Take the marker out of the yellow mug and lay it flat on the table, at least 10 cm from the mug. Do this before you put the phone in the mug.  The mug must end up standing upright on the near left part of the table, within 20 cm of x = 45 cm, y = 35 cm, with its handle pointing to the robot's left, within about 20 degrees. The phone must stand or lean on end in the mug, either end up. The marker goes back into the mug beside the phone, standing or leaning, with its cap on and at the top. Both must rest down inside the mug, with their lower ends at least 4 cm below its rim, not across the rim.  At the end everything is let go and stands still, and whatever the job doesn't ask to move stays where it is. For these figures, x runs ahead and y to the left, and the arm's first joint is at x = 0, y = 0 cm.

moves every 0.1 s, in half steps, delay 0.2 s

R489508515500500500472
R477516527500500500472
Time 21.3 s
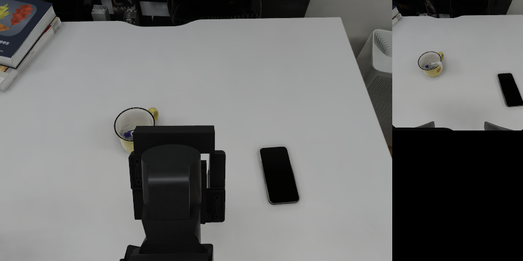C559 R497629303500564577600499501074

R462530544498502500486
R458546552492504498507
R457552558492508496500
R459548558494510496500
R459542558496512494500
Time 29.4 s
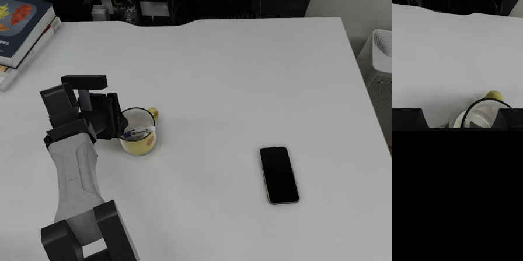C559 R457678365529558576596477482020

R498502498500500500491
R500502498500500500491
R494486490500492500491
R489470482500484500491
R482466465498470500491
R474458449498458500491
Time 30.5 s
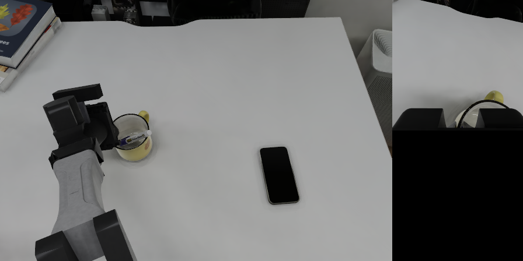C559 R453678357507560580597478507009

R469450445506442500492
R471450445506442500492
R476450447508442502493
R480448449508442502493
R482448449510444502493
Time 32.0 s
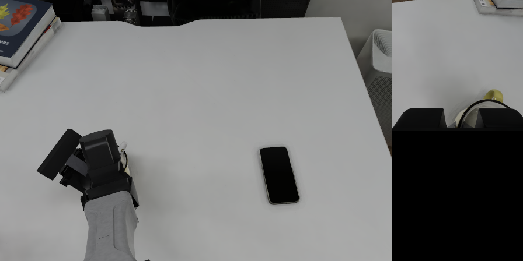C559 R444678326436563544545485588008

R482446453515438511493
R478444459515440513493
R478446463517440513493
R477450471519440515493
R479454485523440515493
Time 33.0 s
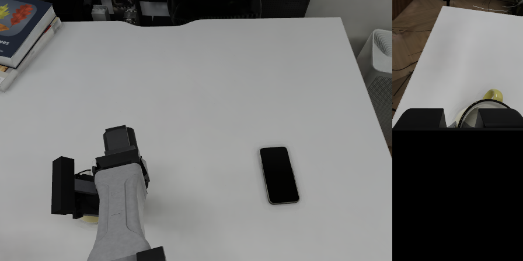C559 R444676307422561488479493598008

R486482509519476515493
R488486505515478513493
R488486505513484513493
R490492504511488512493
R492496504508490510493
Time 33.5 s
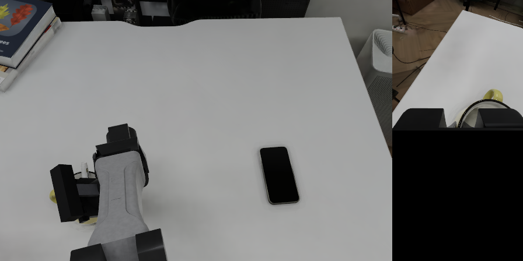C559 R443677306422559478463486592008

R492500502506492508493
R494498502504496506493
R496498500
R496498500
R496498500
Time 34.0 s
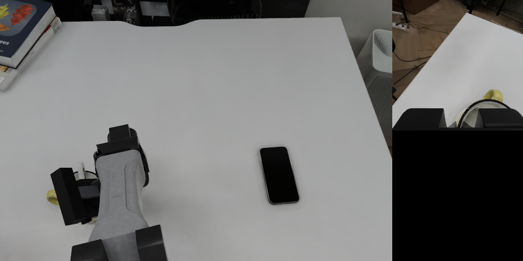C559 R442677306422557476459481589008

R496498500
R496498500
R496498500
hold
hold
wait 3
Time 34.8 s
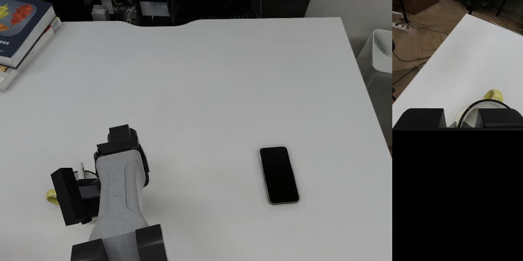C559 R442677306421557476459481589008

R500498498500500502529
R500498498500500502529
R500498498498500500525
R506504498
R508504498
R506504498
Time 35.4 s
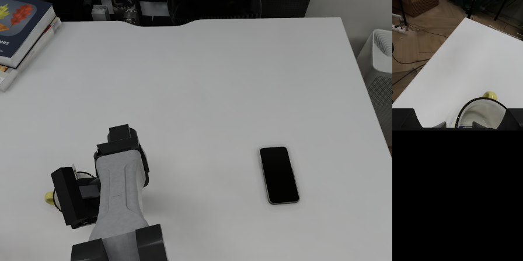C559 R441676306420555476459479589038

R506504500
R506504500
R506482500
R504460502
R499434518508500500500
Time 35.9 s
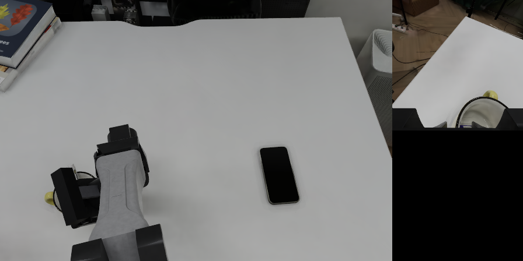C559 R441676306420555476459480589037

R494414534516500503500
R492406546522502503500
R490404554526502501500
R493406558528508495510
R493408558530512489510
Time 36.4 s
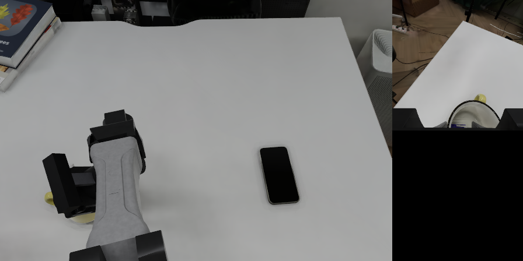C559 R441666309421557477459479589037

R492426550525522479505
R492434550525530475500
R490446539521538473500
R493452532517546475500
R499462522513552479500
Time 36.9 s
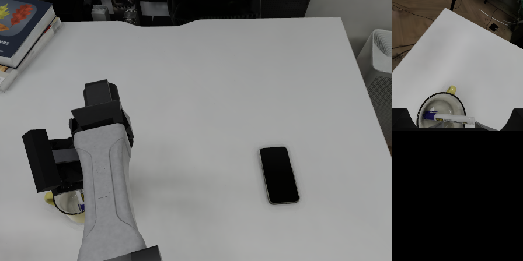C559 R440657322426567494465469588046

R504480510507556484500
R506494504503558488500
R506496502504560492500
R506494498504560498500
R506488494506560504500
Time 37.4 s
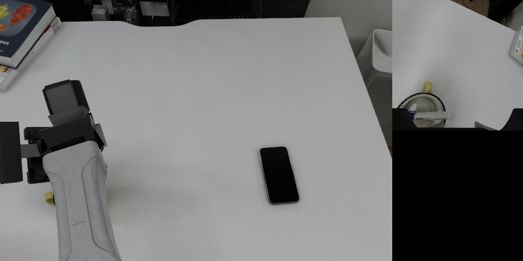C559 R437655329437574523487461591046

R506486490508560510500
R505486486509560514500
R505488482507558518500
R505488480507556520500
R507488478507554524500
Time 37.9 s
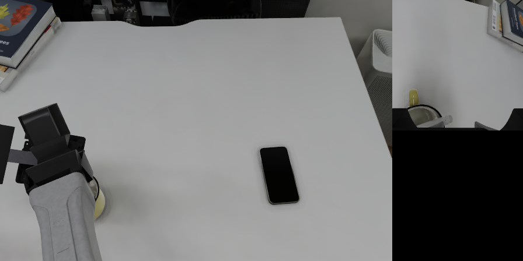C559 R436658330447570548520455587046

R507488476509552526500
R509488472509552530500
R509488470509550532500
R509488468510548534500
R511486467510546536500
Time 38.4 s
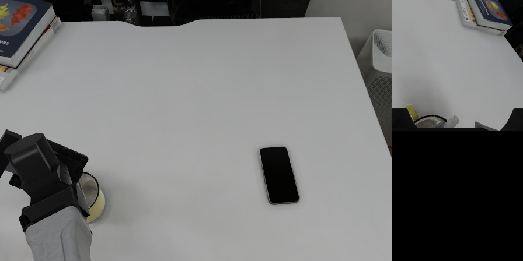C559 R437661327457560568552455573046

R512486465510544540500
R514488465510544542500
R514488463510542542500
R514490461510540544500
R516488461510536544500
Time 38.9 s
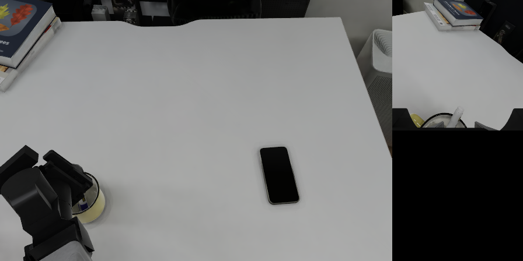C559 R438663323467546582578464552046

R516486463510534542500
R513484471508526534500
R511484475507522530500
R511482479509518530500
R509482478509518530500
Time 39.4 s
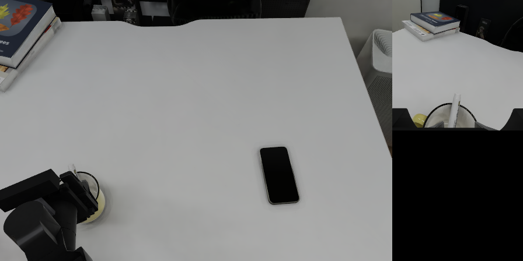C559 R441665317476536590593480532046

R507482478507514526500
R505484484507514524500
R504484492509512526500
R502484494507508520500
R500490492503504512500
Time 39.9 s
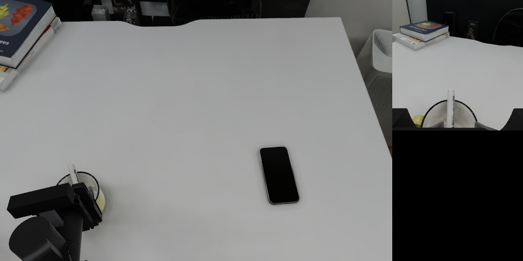C559 R444665315482527594598494520046

R500494490502502508500
R500494490502500506500
R498494490
R498494492
R496490494
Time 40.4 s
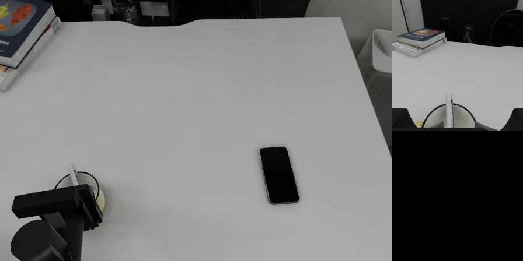C559 R444664315483526595598497518046

R496488494
R496488496
R498488500
R500494500
hold
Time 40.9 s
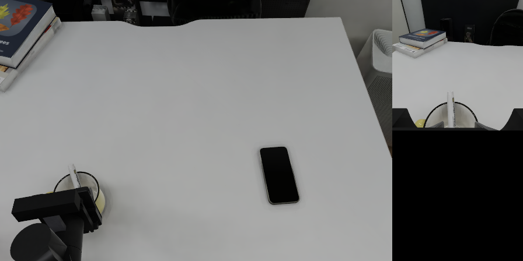C559 R444664314482525595598499519046

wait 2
R493502514
R483504529500496500500
R470504551500488500500
R459504564498482500500
R468506553498484498500
R474514545498484496500
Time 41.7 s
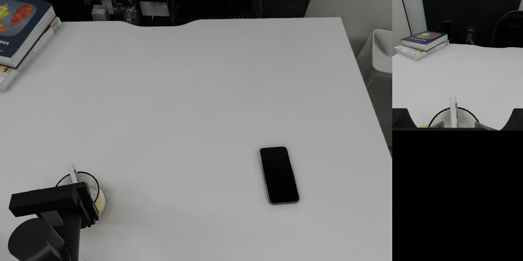C559 R441663318480524595598500521046

R478526541498486494500
R482530541498488494500
R487524533498490496500
R489518531500492496500
R489516531
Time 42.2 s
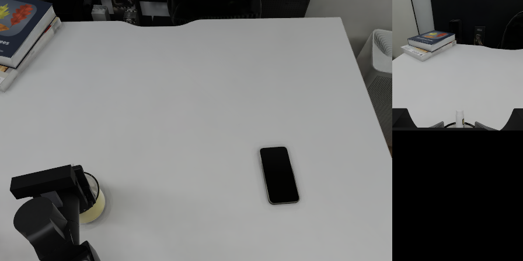C559 R437665324474525593596500527046

R491520530
R495520526
R495520526
R495520528
R493520528
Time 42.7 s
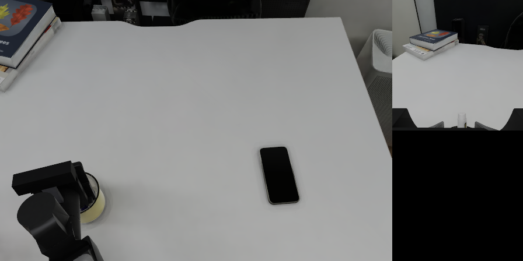C559 R436667326472525593596500529046

R497520524
R499516522
R499512520
R499510520
R497510520
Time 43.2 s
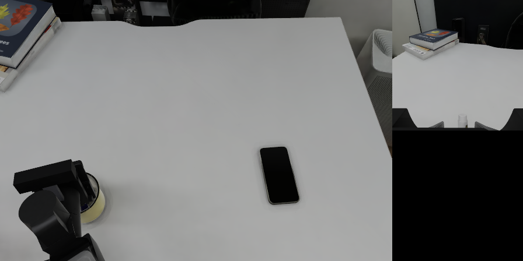C559 R435668327472525593596500529046

R499512518
R501510512
R500508506
R498502504
hold
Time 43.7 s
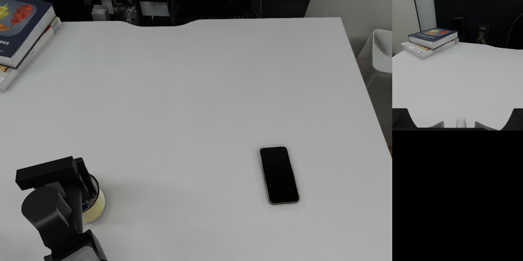C559 R436670329472526592596499530046

hold
hold
hold
R500500500500502502460
R500500500500502502460
R500500500500500502469
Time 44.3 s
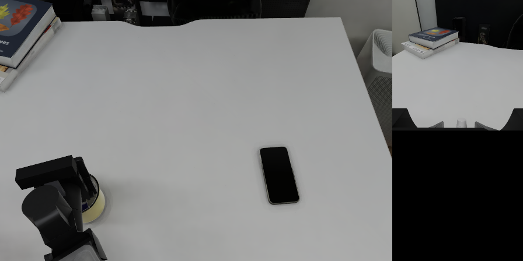C559 R435670330471525592595499530039

R500500500498500500488
R500500500498500500488
R500500500500500500488
R498480504
R498460506
R497430512
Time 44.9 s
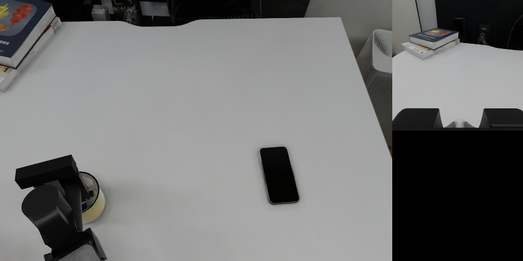C559 R435669330471525592595499530013

R497402514
R495374518508500508490
R493360520510500510490
R501362520508502510490
R509370518506504508490
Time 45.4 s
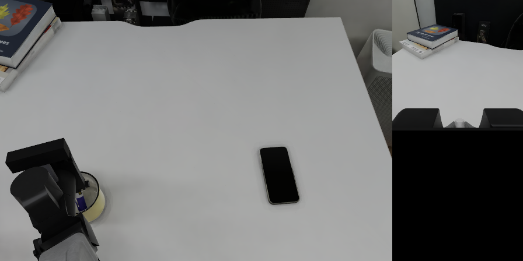C559 R435662333473531591595497530013

R539398514496514508490
R563422511488522511490
R580450504485528513490
R586466500487530515490
R584480494487532515490
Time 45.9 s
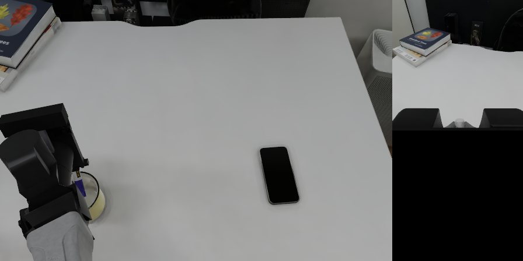C559 R441649336479539590597499523013

R584488490487534513490
R554476494494524510490
R554476492496526510490
R559480487494528510490
R575492481490532510490
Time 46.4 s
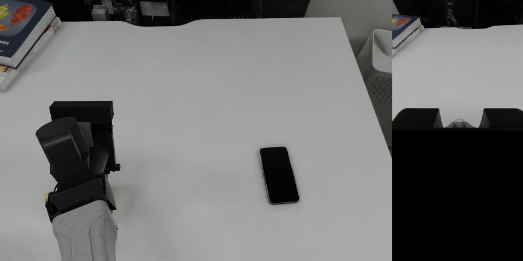C559 R457654335494553585600505504013

R581498480490536510490
R579504474490536508490
R577512468488536509490
R576520461486536507490
R576526457484536507490
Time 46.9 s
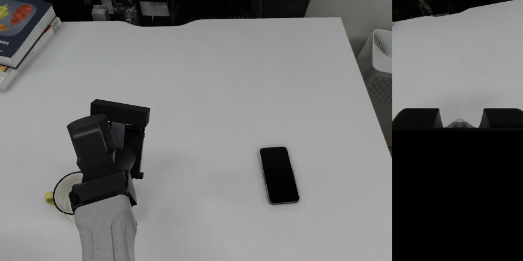C559 R471659332508563577598508484013

R574532451484536505490
R572536451486536505490
R572540447486536503490
R569542443484538503490
R567544441484536503490
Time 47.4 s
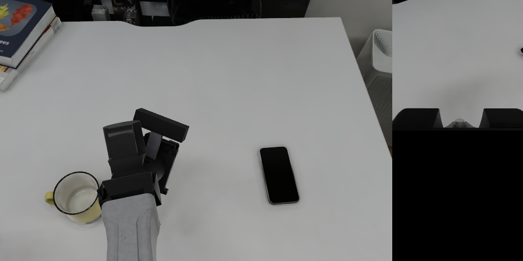C559 R485667326521573565592507462013

R563546443486536503490
R559554441484534501490
R553556442484532499490
R538548452488524499490
R528552457488520499490
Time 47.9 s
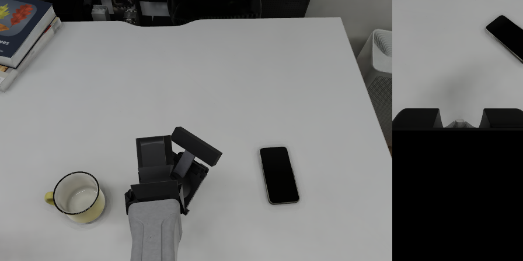C559 R498675317532580551581504442013

R524552459488516499490
R522552463490514498490
R519542469492512496490
R513538473494508496490
R511534477494506496490
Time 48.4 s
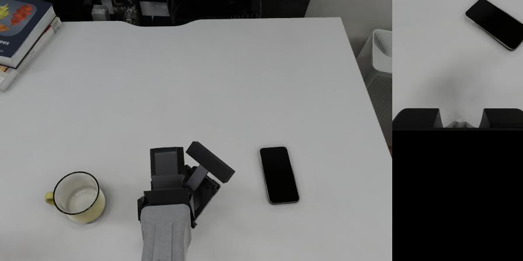C559 R503683312537582543575502433013

R509534478494504496490
R509532478494504496490
R509530478494504496490
R509532478494504496490
R509532478496504496490
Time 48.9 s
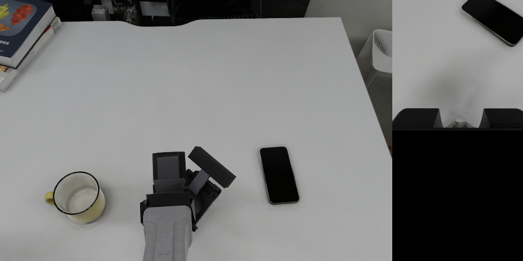C559 R503687312537583542573501432013

R509528478494504496490
R509522476494504496490
R507516478494502496490
R507514480496502496490
R507514480496502496490
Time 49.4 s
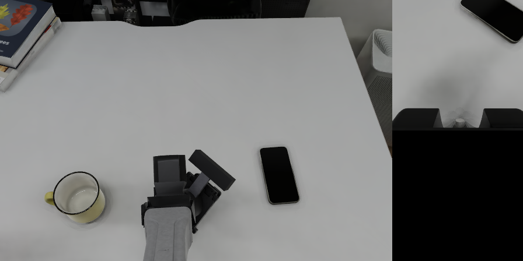C559 R503689312538583542573501432013

R507514480496502496490
R507510484
R504502492
hold
hold
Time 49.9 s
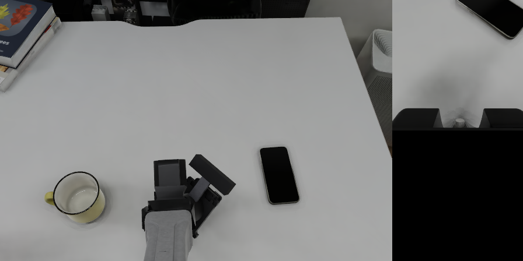C559 R504691309539583540573499431013

hold
hold
R500498500500502500522
R500498500500500500522
R500496500500500500520
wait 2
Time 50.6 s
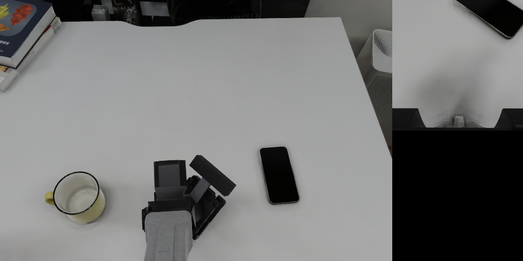C559 R504691309540583539572498431035

hold
hold
hold
R496478498
R494458496
R514440503504494508500
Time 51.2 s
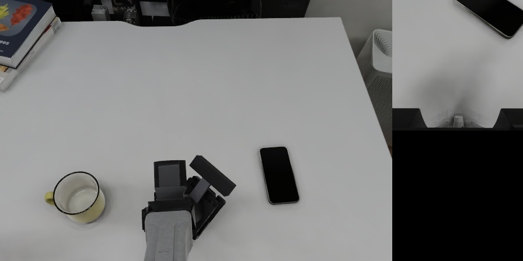C559 R504692308540583538572497431033

R535426518511488514500
R557442525513476521500
R567462525513464523500
R563484523517450523532
R557494515519442521532
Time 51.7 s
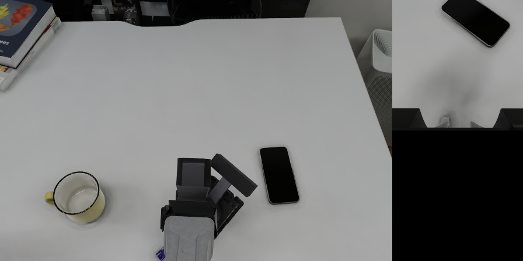C559 R513684306534585539573502432033

R550500506523438515519
R548502502527438511500
R544500500530438503500
R544498500534440498500
R542498496534444492500
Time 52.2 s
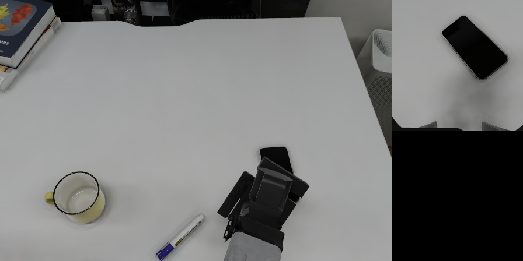C559 R533683309513579560587520455066

R542500494534446488500
R538504490533448484500
R536508488533452482500
R531514485531454481500
R529516483529456479500
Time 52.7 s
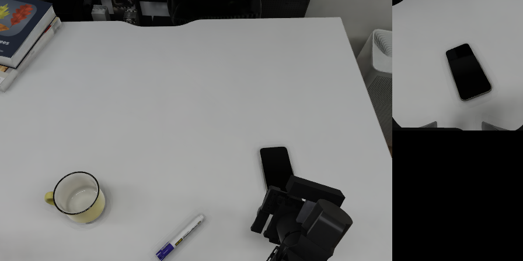C559 R546680308504562579596519481066

R525516487529460477508
R522518491529462477508
R504528506519470485505
R491536518510478494500
R481532519504484498500
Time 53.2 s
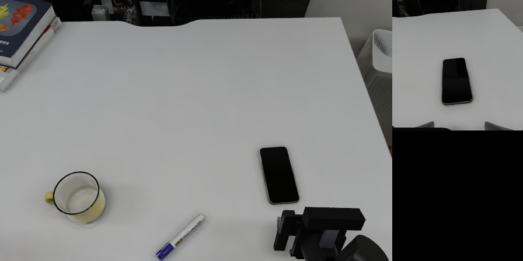C559 R557680305497544590600504502075

R483528521502490500500
R485524525502492500500
R483528525500492502500
R487524521498494502500
R493518522
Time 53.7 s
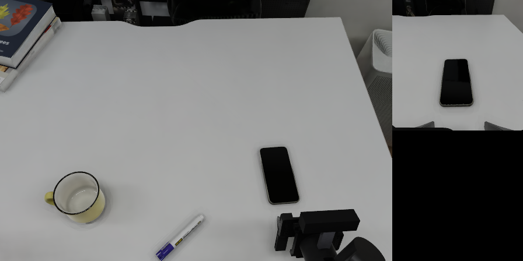C559 R556684308492541591600501508074

R497514526
R499516528
R501516530
R501512526
R503508520
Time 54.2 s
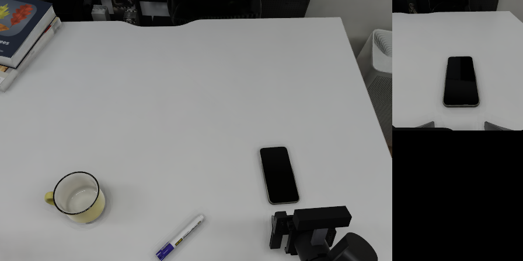C559 R555687310491542591600502509074

R503504518
R503504516
R503504516
R503504516
R503504512
R500502508
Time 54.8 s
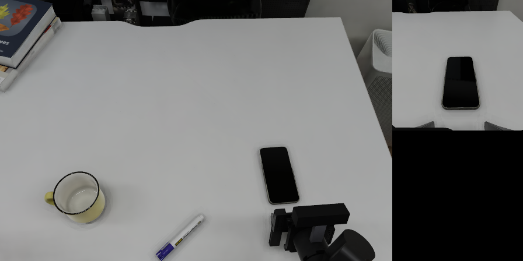C559 R555688312491541591600502509074

R500500504
hold
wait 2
R500504504
R500508508
R500510510
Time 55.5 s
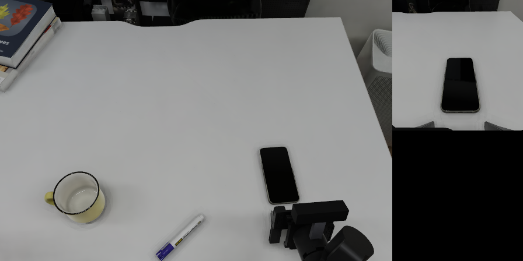C559 R555688313491541591600501510074

R500510508
R500510510
R500510510
R500508506
R500504502
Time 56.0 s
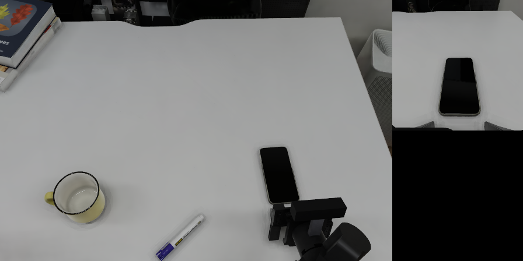C559 R555690315491541591600501510074

hold
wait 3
R498502504502500502500
R499502512
R497504516
R497504518
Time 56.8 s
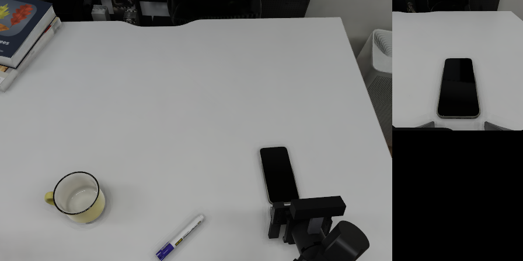C559 R555690316491541591600501510074

R497502520
R499500520
R499500520
R499500518
R501502512
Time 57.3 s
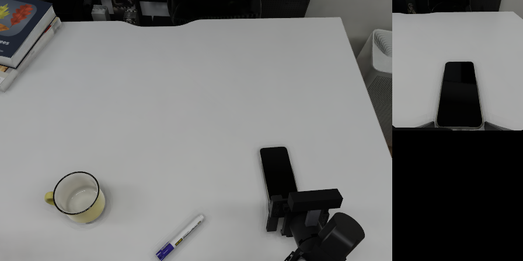C559 R555691320490540591599502510074

R500502510502502500500
R501502512
R498504510
R499506512
R499506514
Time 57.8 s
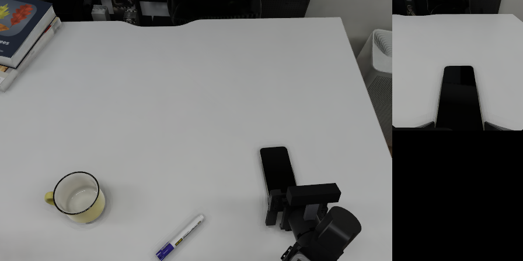C559 R555691323491539591600501510074

R498504510
R500502504
R500502502
hold
hold
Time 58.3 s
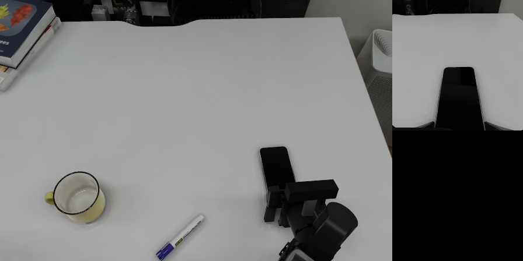C559 R554692325491539591600501509074

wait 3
R500496500
R500494500
R500494500500500500460
R500494500500500500460
R500494500500500500460
R500494500500500500460
R500494500500500500460
R504474504504500498490
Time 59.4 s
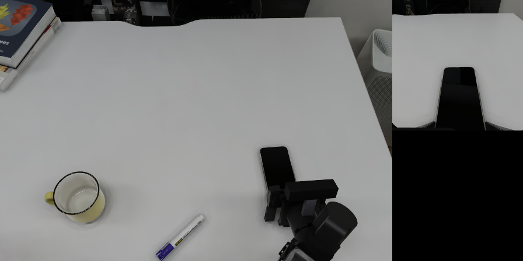C559 R554692325491539591600501509072

R506454506508500494490
R500430510508500500490
R493406516506500506490
R479400525503500518490
R469398533501500526490
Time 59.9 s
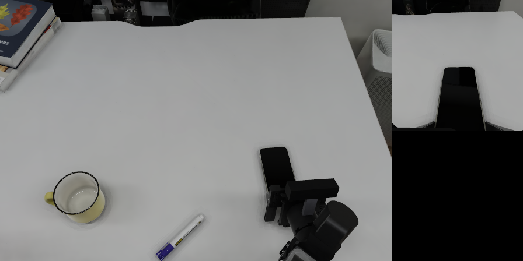C559 R554691324490542590600505509072

R460402536499502532490
R455410532498504536490
R453416528496504538490
R451416524496506538490
R451414522496506538490
